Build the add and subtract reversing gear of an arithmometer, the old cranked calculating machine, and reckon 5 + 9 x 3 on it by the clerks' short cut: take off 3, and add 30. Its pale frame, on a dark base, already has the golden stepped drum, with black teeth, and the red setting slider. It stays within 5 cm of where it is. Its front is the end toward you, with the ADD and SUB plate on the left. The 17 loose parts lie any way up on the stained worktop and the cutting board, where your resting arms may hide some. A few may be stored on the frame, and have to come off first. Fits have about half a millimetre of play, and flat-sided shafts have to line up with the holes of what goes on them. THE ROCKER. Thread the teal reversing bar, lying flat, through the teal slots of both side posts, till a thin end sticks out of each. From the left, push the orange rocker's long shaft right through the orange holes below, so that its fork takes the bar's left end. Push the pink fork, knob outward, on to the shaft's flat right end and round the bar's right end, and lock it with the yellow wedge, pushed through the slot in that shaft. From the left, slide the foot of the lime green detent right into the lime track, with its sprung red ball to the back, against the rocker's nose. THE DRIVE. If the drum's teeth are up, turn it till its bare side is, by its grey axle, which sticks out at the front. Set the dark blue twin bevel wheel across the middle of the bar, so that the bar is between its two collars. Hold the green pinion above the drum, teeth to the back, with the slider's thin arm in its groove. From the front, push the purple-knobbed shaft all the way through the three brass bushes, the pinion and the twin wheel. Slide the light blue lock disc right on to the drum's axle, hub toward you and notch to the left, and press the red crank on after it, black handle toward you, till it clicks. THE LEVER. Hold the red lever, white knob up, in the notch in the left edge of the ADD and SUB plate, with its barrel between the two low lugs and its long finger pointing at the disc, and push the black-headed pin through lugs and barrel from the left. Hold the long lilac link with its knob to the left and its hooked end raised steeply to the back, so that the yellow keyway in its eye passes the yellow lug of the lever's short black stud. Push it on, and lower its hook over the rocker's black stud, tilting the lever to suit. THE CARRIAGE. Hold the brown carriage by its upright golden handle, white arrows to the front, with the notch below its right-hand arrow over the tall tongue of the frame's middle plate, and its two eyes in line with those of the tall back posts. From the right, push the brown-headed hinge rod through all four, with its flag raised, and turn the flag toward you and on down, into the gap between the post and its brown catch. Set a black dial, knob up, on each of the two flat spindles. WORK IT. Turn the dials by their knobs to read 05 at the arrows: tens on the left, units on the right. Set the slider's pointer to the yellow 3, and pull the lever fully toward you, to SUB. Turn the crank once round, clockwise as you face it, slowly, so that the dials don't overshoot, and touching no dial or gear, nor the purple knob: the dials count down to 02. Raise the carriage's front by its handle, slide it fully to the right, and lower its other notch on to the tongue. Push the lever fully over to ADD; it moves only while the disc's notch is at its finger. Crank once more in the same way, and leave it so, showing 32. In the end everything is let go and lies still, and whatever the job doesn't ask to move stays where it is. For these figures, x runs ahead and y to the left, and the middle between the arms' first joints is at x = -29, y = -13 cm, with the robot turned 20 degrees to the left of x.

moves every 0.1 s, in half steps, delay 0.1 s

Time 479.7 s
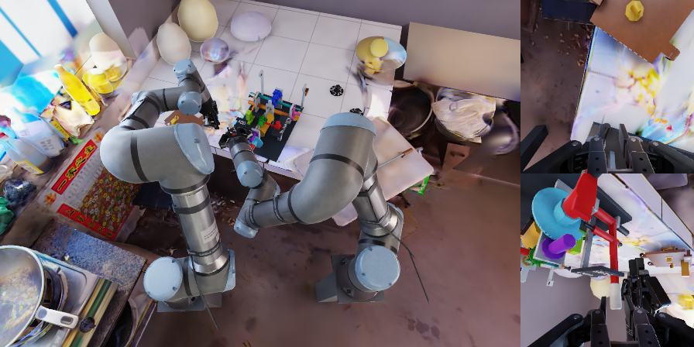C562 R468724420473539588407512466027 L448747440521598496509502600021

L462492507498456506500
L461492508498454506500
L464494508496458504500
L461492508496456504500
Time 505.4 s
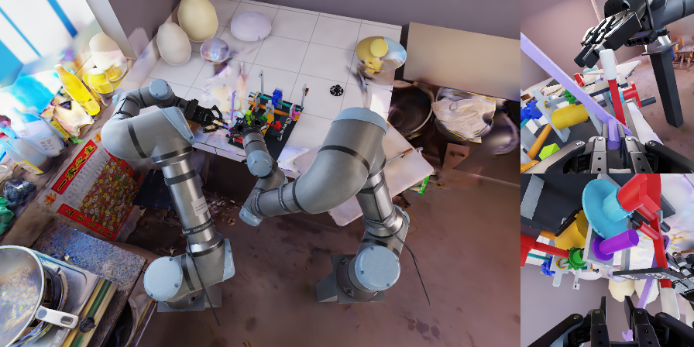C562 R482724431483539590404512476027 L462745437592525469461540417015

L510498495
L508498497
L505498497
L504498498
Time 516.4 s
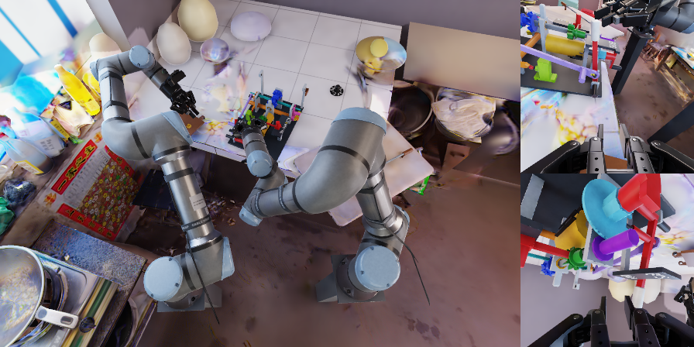C562 R482724431483539590404512476027 L426740449564559451454477414024

L452494503519508506500
L451494502520508507500
L449496503520510507500
L448496502522510509500
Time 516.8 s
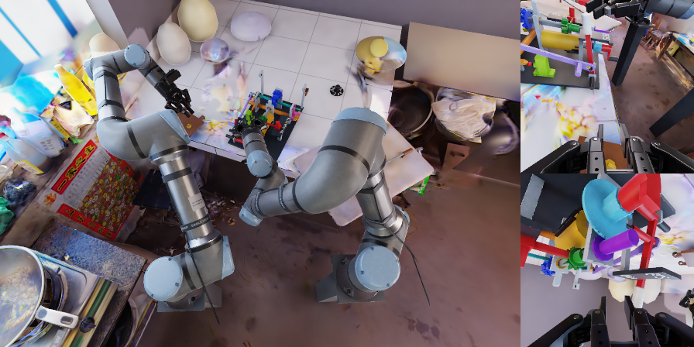C562 R482724431483539590404512476027 L420739450560565454452484414024

L448496502522510509500
L452498500519508509500
L451502502517508507500
L451506502516508509500
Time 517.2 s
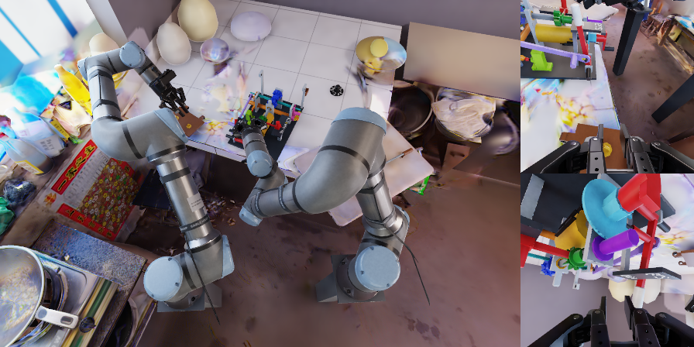C562 R482724431483539590404512476027 L414738450556571457449489415024

L451510502516508509500
L451510502518508510500
L453510501516508509500
L458510503515508510500
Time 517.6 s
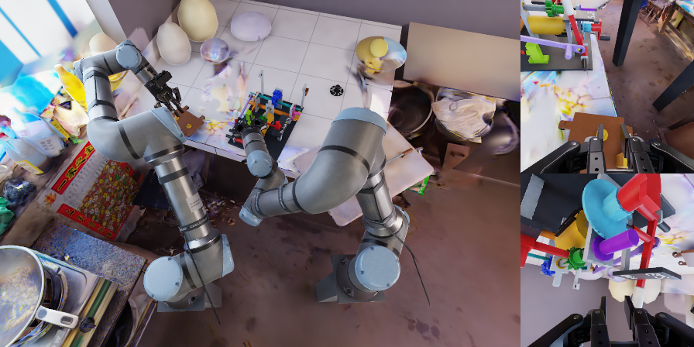C562 R482724431483539590404512476027 L409738450552576460446493416024

L462510501513506509500
L470510500510506506500
L473510500509504505500
L473510500509504505500
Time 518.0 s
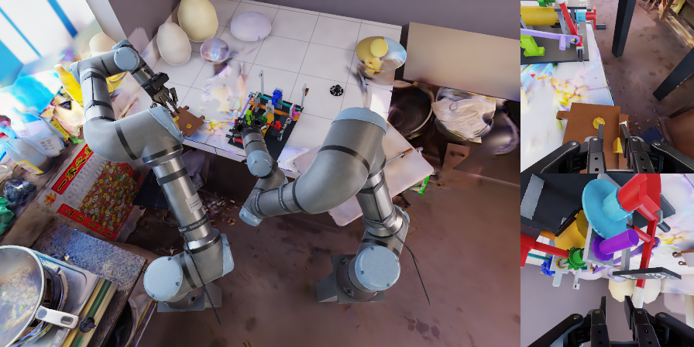C562 R482724431483539590404512476027 L404739450548580464444496417024

L476510500507504507500
L476510500506504505500
L477510501506504505500
L479510500506504505500
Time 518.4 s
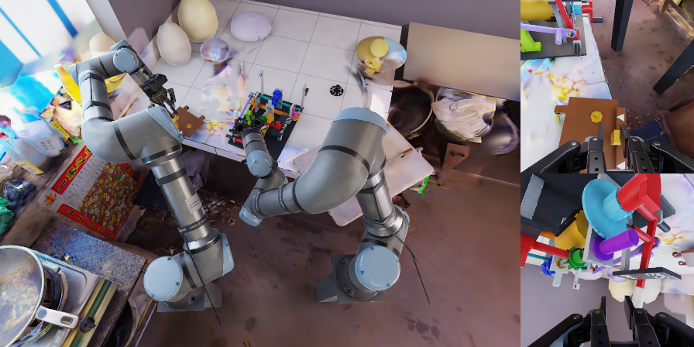C562 R482724431483539590404512476027 L402740451545582466443497418024

L480508501504502504500
L482508500504502504500
L484508500504502504500
L484508500
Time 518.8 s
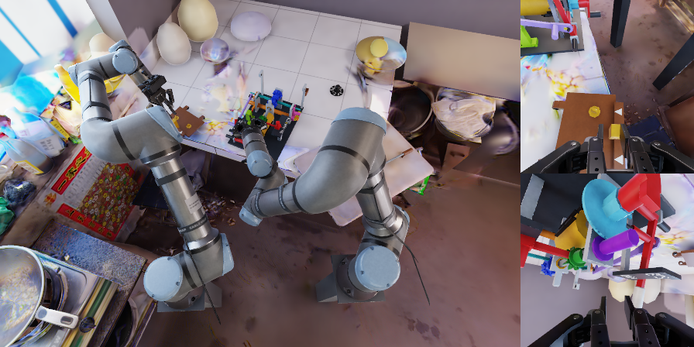C562 R482724431483539590404512476027 L400741451543584467442498419024

L487506499
L487506499503502503500
L487506499
L489506501503502503500
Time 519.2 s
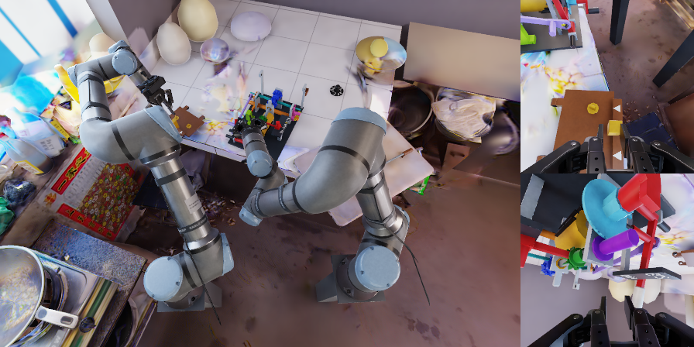C562 R482724431483539590404512476027 L398742451542585468441499419024

L489506501
L489506501503502503500
L489506501
L490506499503502503500
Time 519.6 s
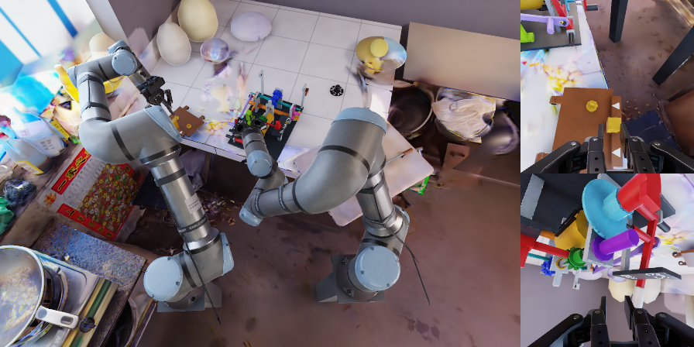C562 R482724431483539590404512476027 L397742451541585468441499420024

L490506499
L490506499504502501500
L490504499
L490504499
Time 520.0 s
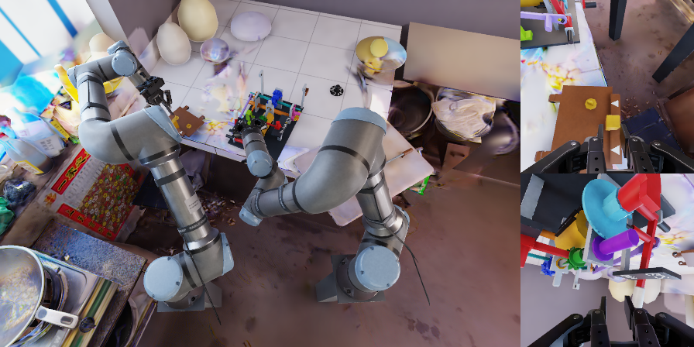C562 R482724431483539590404512476027 L397742451540586469440500420024

L493504499
L494504500
L496502499
L497502500
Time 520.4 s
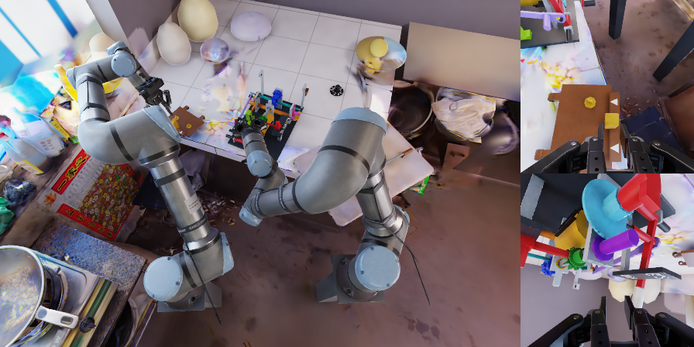C562 R482724431483539590404512476027 L396743451540587470440500420024

hold
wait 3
L504512496499500501518
L509522492500500503518
L515532489500500503518
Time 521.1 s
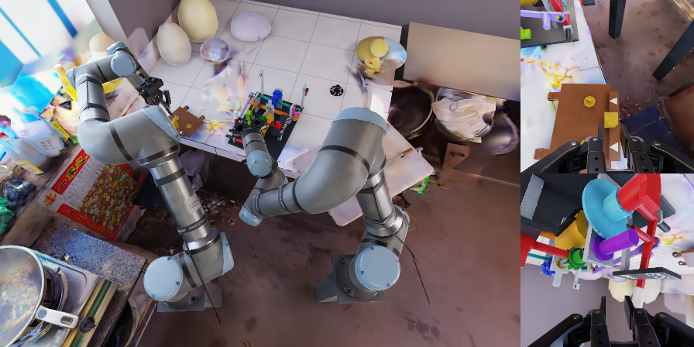C562 R482724431483539590404512476027 L395743451540587470440500420024

L519536488501500501518
L520536486
L519534488
L518530489
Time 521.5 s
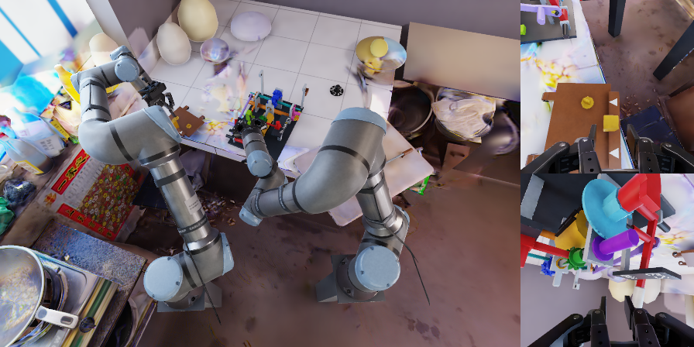C562 R482724431483539590404512476027 L397747449539587470440500420042

L518528489
L516526491
L514522491
L511514494
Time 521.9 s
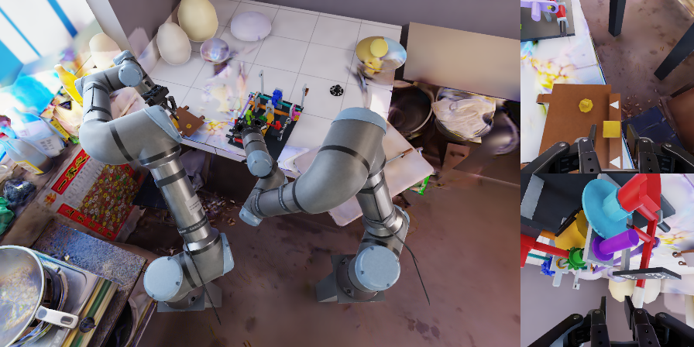C562 R482724431483539590404512476027 L399751448539587470440500420042

L508508497
L506504500500500500460
L504500501500500500460
L503500500500500500460
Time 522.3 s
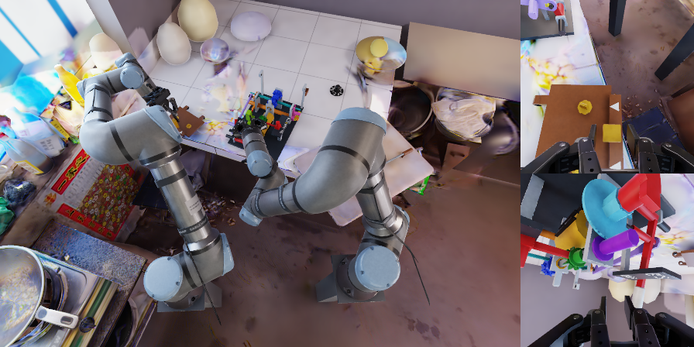C562 R482724431483539590404512476027 L399753447539587470440500420042

hold
L503500500500500500473
L500500500500500500480
L500500500500500500480
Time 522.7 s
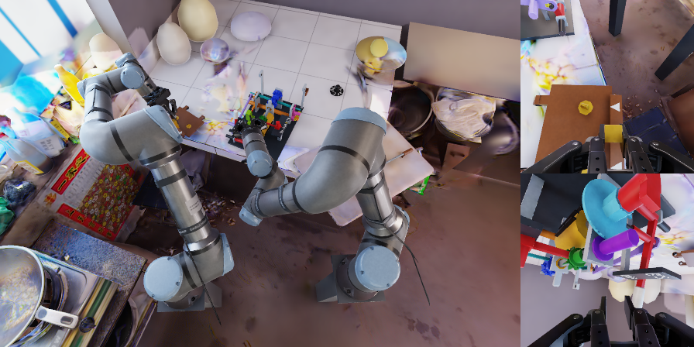C562 R482724431483539590404512476027 L400753447539587470440500420021

L500500500500500500480
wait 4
L500488500
L500476500
L500470500
L499458501
L499454501
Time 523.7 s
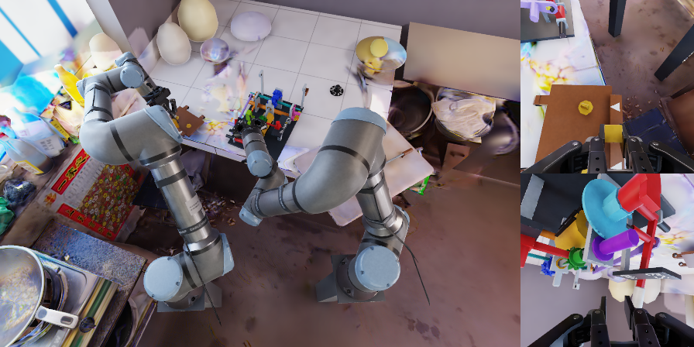C562 R482724431483539590404512476027 L400751447539587470440500420021

L499456501
L499466501
L499476501
L499486501
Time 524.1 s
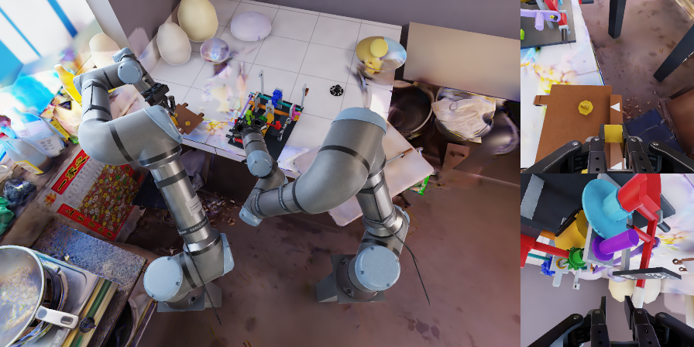C562 R482724431483539590404512476027 L400747447539587470440500420021

L499490501
L499494501
hold
hold
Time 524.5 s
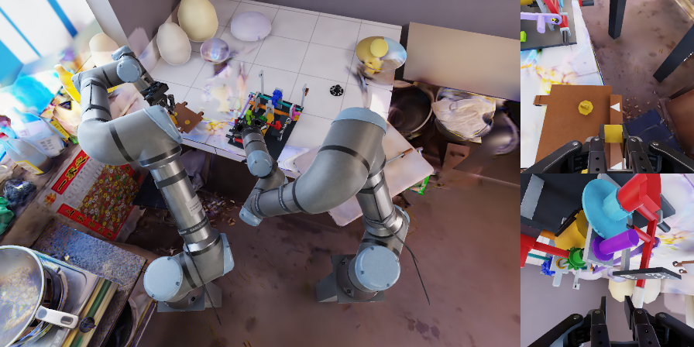C562 R482724431483539590404512476027 L400745447539587470440500420021

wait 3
R501500501
R506502508497500497500
R515504519493502493500
R526506531489502488500
R538504544485502484500
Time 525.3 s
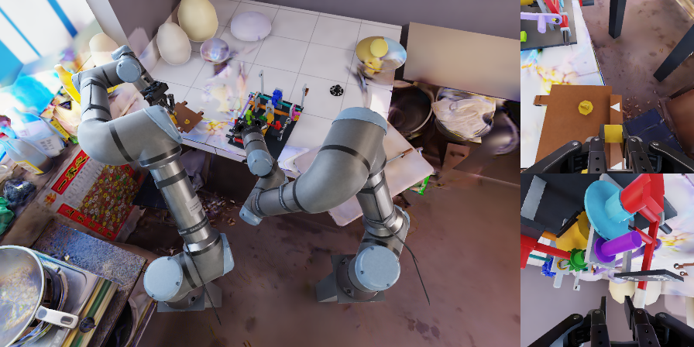C562 R483724432483541590404513476027 L400745447539587471440500420021

R553504555480502480500
R567506563475502477500
R585506567469502475500
R603506567462502474500
